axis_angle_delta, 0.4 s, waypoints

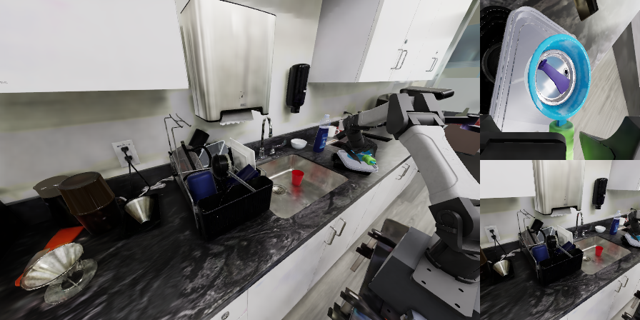R 318 -459 255, -14 -66 -74, -47 -61 64, 64. Camera 84 463 620, 75 -47 -47, -53 -84 -1

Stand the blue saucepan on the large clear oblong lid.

position: 0.5 1.6 2.3; rotation: -0.32 -0.94 -0.12 0.7; gripper: 6.4
